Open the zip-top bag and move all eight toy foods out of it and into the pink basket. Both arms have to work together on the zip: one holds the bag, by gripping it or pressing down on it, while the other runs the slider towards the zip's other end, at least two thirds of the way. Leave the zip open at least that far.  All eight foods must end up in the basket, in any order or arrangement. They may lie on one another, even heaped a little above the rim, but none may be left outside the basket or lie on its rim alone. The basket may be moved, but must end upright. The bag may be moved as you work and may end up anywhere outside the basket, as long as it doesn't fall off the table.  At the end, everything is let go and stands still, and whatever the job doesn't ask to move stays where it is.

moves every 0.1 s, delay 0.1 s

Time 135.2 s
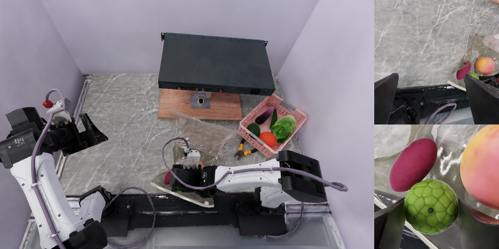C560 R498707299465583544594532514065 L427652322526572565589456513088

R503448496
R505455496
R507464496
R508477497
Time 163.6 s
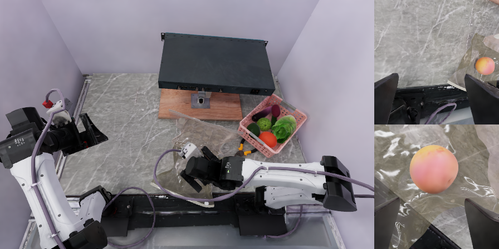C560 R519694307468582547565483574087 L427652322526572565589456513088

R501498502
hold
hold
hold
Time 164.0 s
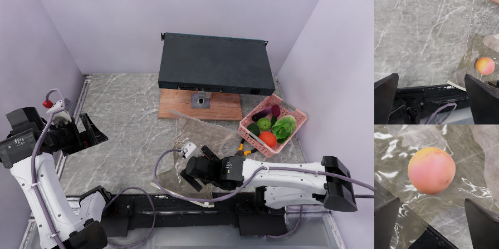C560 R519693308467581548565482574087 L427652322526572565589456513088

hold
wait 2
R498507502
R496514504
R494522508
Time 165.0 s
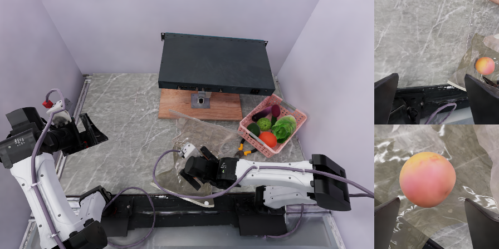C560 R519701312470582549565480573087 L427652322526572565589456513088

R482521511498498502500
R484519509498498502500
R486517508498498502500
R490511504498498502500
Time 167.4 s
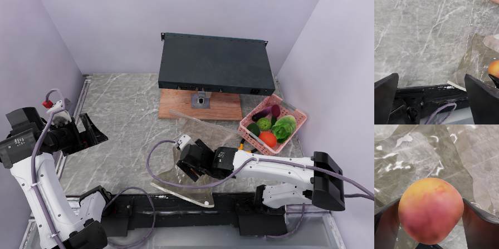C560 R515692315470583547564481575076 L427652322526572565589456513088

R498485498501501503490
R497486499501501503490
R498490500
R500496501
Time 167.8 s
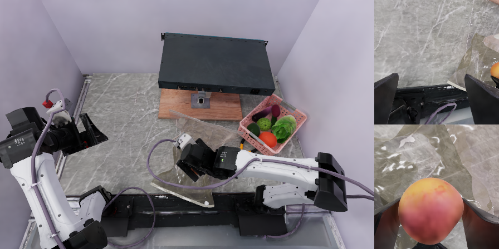C560 R515689315467582547565483574076 L427652322526572565589456513088

hold
hold
hold
hold
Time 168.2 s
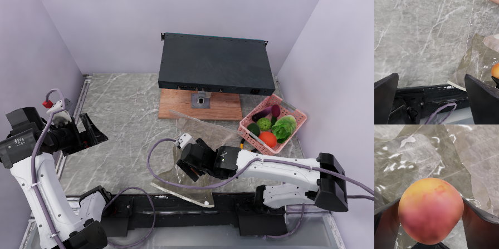C560 R515689315468582547565483574076 L427652322526572565589456513088

hold
R504493498500501499490
R507486495500502498490
R517475490498504496490
R526467487497506494490
R542462485496509491490
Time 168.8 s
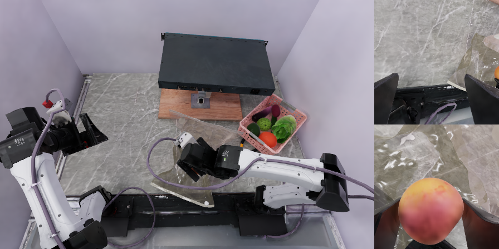C560 R516684313469583547566482573076 L427652322526572565589456513088

R555461484494512488490
R569463485492514487490
R579464487491516486490
R585468494490518489490
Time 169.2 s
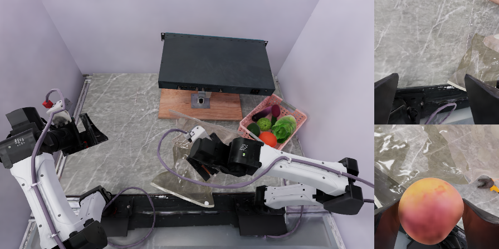C560 R527669309477585547572482567076 L427652322526572565589456513088

R588471499488519492490
R577480501487515497490
R563487499487510500490
R545494499488503503490
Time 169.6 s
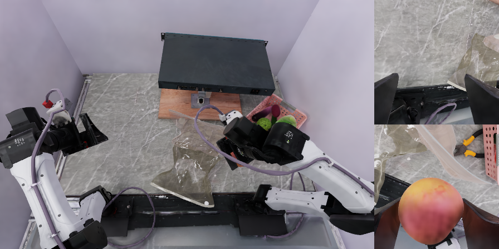C560 R552658312490588547586485548076 L427652322526572565589456513088

R533497500489499505490
R524498504491497507490
R519498506493496509490
R516498509496495511490
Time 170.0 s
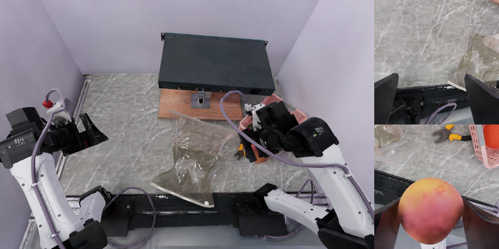C560 R566656315491590542593492537076 L427652322526572565589456513088

R515498511498494513490
R515499516500494514490
R515498521502494515490
R519500531506494516490
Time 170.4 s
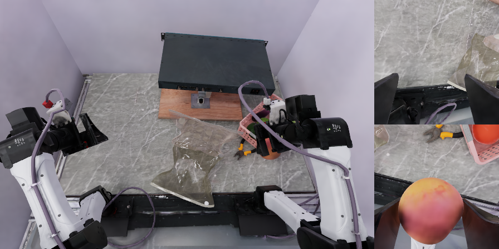C560 R575655317487590541596500529076 L427652322526572565589456513088

R523501540509494517490
R530506555513494517490
R533508566518493516490
R534511575522491513490
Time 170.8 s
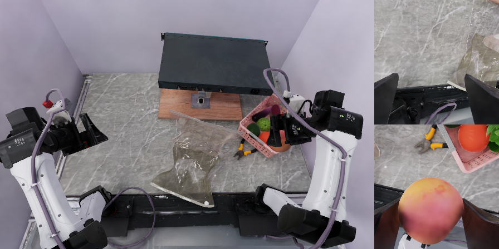C560 R586657327479587545597512523076 L427652322526572565589456513088

R534514579525490510490
R530518581527488506490
R528524582526487504490
R525530581525486502490
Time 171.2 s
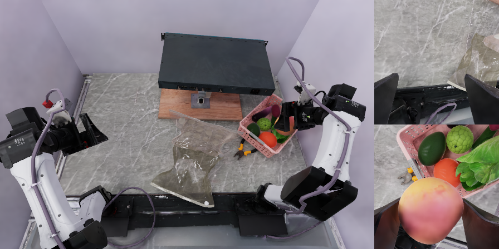C560 R598661345473578556595515526076 L427652322526572565589456513088

R524532581525485500490
R519532573524486499490
R514531566523486498490
R504531550519488499490
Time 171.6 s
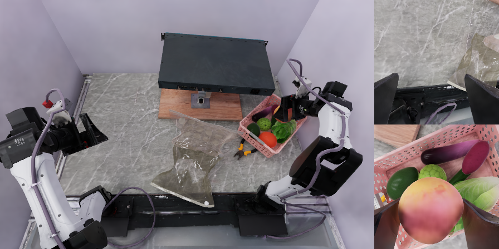C560 R608674369468568566592508537076 L427652322526572565589456513088

R497531538515490500490
R489533528511491501490
R486535523508492502490
R485537520507493503490
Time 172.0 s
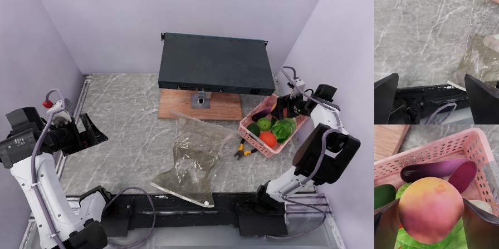C560 R610684379467563570591501542076 L427652322526572565589456513088

R486538518505495503490
R487533515505496504490
R488527513504496504490
R491517508504497503490
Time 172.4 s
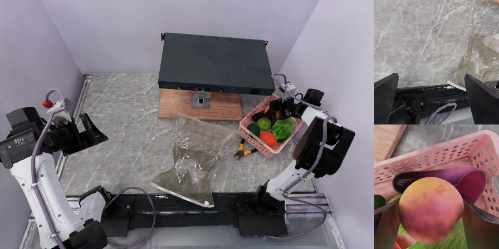C560 R608694384465561571589499545076 L427652322526572565589456513088

R491512503502497504490
R491509500502497504514
R492509499501497504513
R492509498501497504513
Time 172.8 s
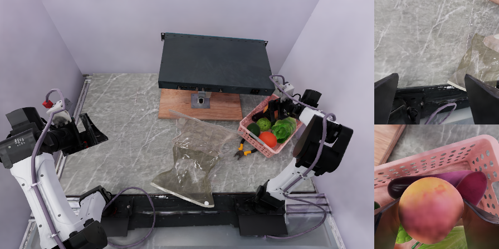C560 R607696386465560572590498545081 L427652322526572565589456513088

R491510497500497504500
R491509497500497504500
R492506498500497504500
R493505497499498503500
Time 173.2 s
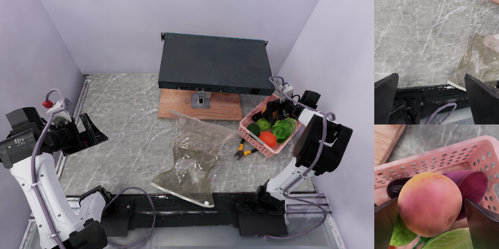C560 R607697386464558573589498545087 L427652322526572565589456513088

R495504497498498503500
R497504497
R498503497
R499503497
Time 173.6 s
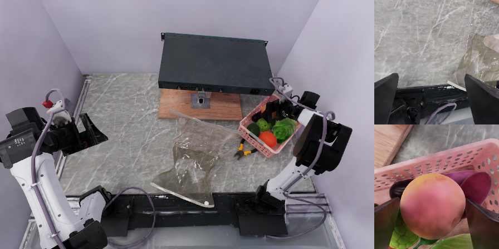C560 R605697386461557573588500547087 L427652322526572565589456513088

R501503497
R501502497
R501502498
R501502498
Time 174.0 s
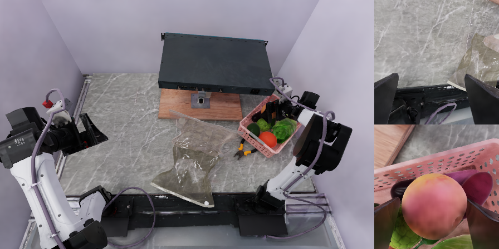C560 R605697386460557572588500548088 L427652322526572565589456513088

R502502498
R502502499
R502502499
R503502499
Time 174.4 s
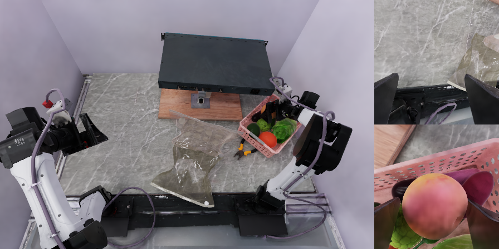C560 R605697385460557572588501548088 L427652322526572565589456513088

R503501500
R503501500
R502501501
R502501501
R502501501
hold
R503490497
R504480494
R506468489
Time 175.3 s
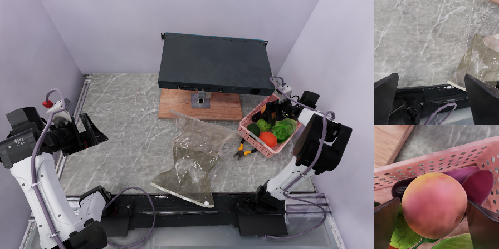C560 R605698385460558571588502548088 L427652322526572565589456513088

R507455486
R511444478507505498500
R512433474513509497500
R511429462517516497500
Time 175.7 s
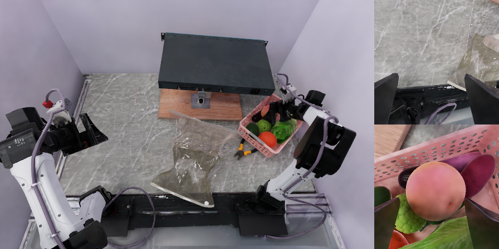C560 R606695380461563567589507545088 L427652322526572565589456513088

R509434450517522499500
R506440446516525501500
R506441449515526502500
R504445459515524501500
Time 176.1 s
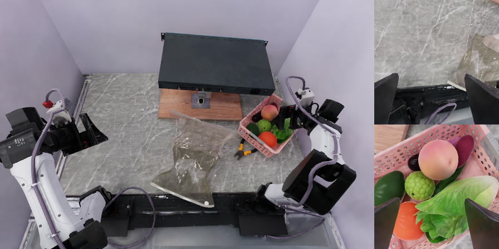C560 R610676362480555581597500523088 L427652322526572565589456513088

R503454464513521502500
R501467472511516502500
R501476477509512502500
R500484488507507501500
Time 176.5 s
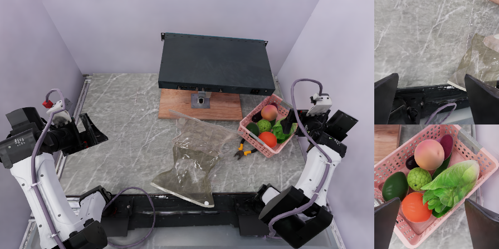C560 R611664351498547588600499503088 L427652322526572565589456513088

R499488495506503500500
R499489500506500499500
R500490502506499498500
R500489502506499497500
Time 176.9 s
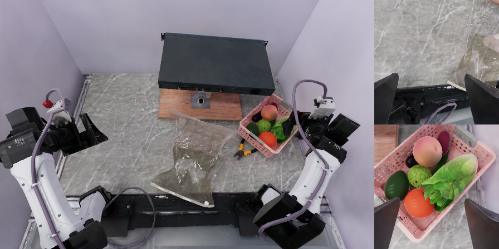C560 R611663348502546589600502496088 L427652322526572565589456513088

R500488503506499497500
R500488503506499497500
R500487503506499497500
R500490503505498498500
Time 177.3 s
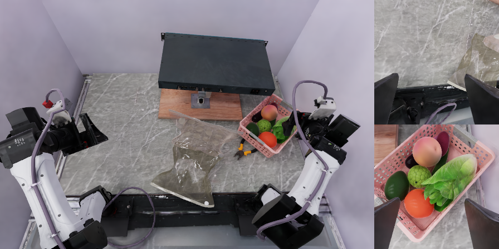C560 R611662348503545589600502496088 L427652322526572565589456513088

R499495503503498499500
R499498502
hold
hold
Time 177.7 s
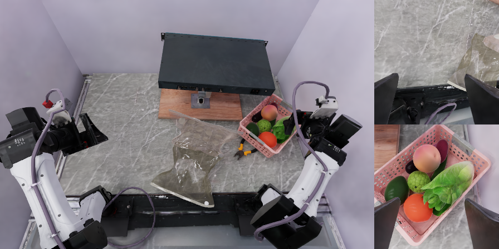C560 R611660348503541591600500497088 L427652322526572565589456513088

R500502500
R500502500
R500502500
hold
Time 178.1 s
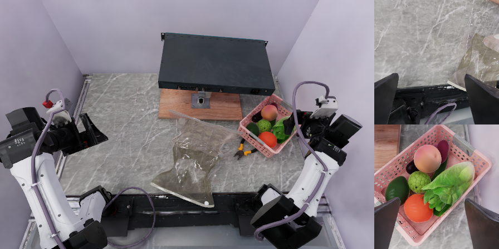C560 R611660348502541591600500497088 L427652322526572565589456513088

hold
hold
hold
hold
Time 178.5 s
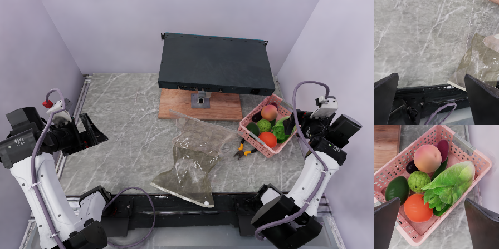C560 R611660348502541591600500497088 L427652322526572565589456513088

hold
hold
hold
hold
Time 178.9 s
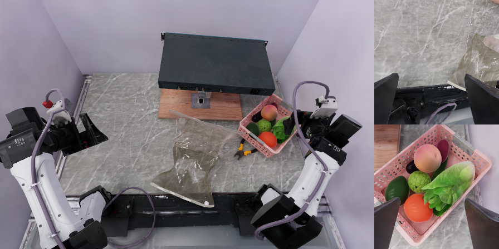C560 R611660348502541591600500497088 L427652322526572565589456513088

done
